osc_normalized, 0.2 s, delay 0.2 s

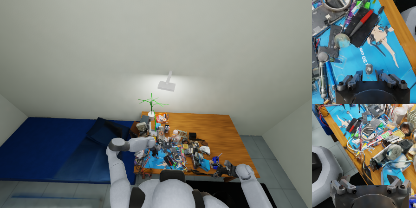R 275 -435 217, 27 42 -87, 84 -55 0, 89. L 437 28 28, -10 -26 -96, -93 37 0, 31. Camera -48 72 1364, 69 -1 -72, 3 -100 3

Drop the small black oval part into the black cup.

[0.000, 0.000, 0.000, 0.000, 0.000, 0.000, -0.99, 0.007, -0.004, -0.030, 0.001, 0.000, -0.016, 0.34]
